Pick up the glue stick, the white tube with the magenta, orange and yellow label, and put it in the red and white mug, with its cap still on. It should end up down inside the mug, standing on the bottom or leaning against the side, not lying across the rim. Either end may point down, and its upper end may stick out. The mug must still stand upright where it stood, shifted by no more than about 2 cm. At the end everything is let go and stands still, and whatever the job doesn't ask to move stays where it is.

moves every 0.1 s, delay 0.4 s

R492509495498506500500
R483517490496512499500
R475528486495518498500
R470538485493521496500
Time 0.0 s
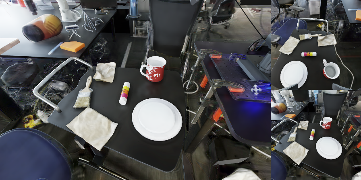C544 R544520363429570507514505599074

R477535492494520497500
R478534494494522498500
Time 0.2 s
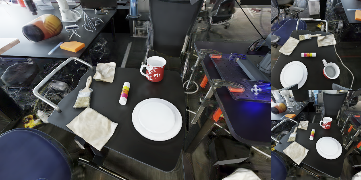C544 R543520362428569508516505599074

R477533493494524499500
R480531492495520498500
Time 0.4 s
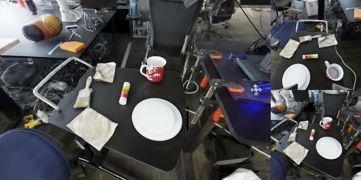C544 R539523358429570510522507597074

R478534491495521498500
R476531492494523499500
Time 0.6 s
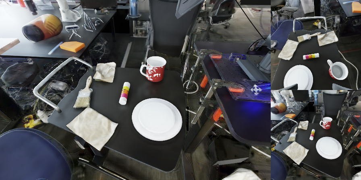C544 R535528356432572514530510595074

R476522493495520501500
R475526491495521501500
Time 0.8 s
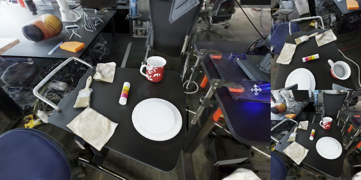C544 R532532354434573519539512591074

R476529490495522501500
R479526492496519500500
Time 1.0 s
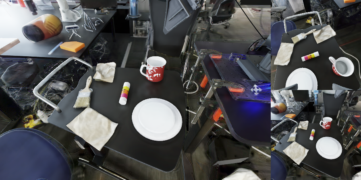C544 R530538352438575523547512587074

R479531491495520499500
R479533491494522499500
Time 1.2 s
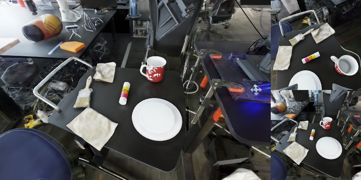C544 R526541350440576527555514582074

R483529493495519499500
R486535492495520497495
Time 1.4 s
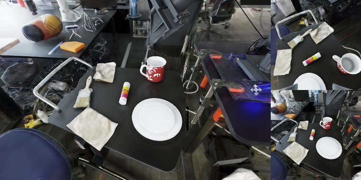C544 R522545348443576530562516577074

R488539492495521495495
R488535493496519496500
